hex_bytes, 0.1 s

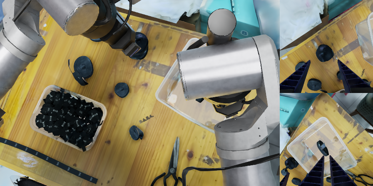R 13 752 197, 2 98 19, 37 17 -91, 15. L -177 778 339, 22 96 16, 60 -1 -80, 73. Camera 854, -18 95 25, 98 19 0

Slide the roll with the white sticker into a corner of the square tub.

7FD80388E80E801804DC58008008008008008004D5
